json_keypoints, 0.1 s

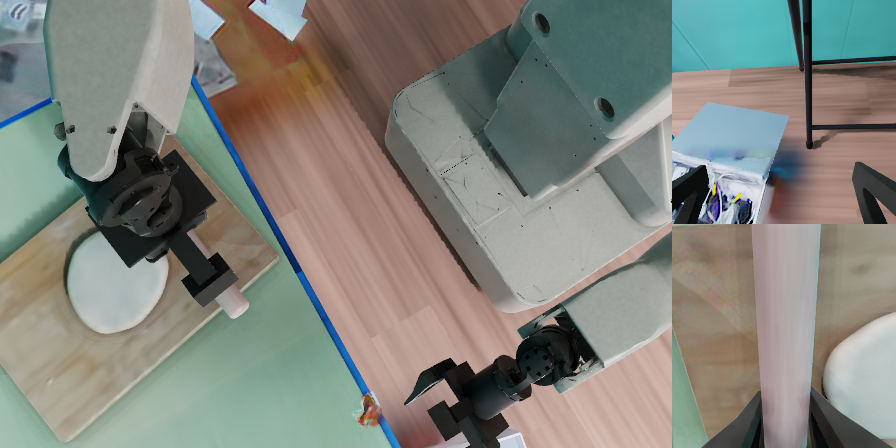R 607 -79 47, 1 0 -100, 99 13 1, 27. L 471 280 -231, 78 6 -62, -2 -99 -13, 89. Base. Camera 537 137 763, -11 -17 -98, -85 53 0
{"right": {"points": [605.2, -79.3, 167.2, 583.4, -82.2, 47.0, 629.7, -76.3, 47.5]}, "left": {"points": [377.1, 272.6, -156.0, 469.6, 225.8, -237.6, 472.2, 334.3, -223.5]}, "base": [0.0, 0.0, 0.000]}

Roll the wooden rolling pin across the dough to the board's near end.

{"right": {"points": [600.0, -80.5, 160.3, 585.6, -82.8, 40.2, 616.9, -78.8, 40.5]}, "left": {"points": [377.1, 272.6, -156.1, 469.5, 225.8, -237.7, 472.2, 334.3, -223.5]}, "base": [-0.3, 0.0, 0.000]}
